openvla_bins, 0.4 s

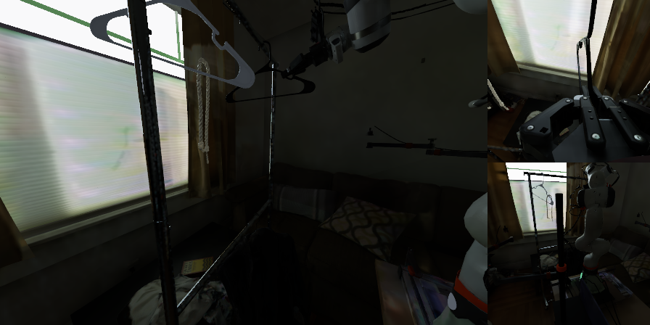R 174 -377 653, -84 33 43, 39 -17 90, 7. Camera 802, 0 -98 -18

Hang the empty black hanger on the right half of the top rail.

128 133 129 128 128 128 0
